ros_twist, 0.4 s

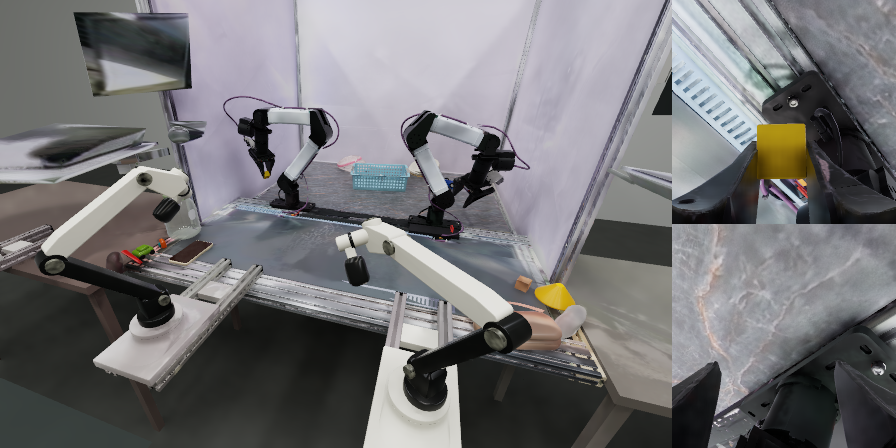R 73 -395 91, 38 7 -92, -74 -57 -35, 68. L 12 432 138, 20 22 -95, 80 -60 3, 24. Camera -1119 -234 550, 85 25 -46, 29 -96 0

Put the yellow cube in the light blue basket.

right_twist: {linear: {x: -0.100, y: -0.053, z: -0.003}, angular: {x: 0.02, y: 0.18, z: -0.46}}
right_gripper: {position: 0.068}
left_twist: {linear: {x: 0.133, y: -0.048, z: 0.009}, angular: {x: -0.09, y: -0.08, z: -0.26}}
left_gripper: {position: 0.000}
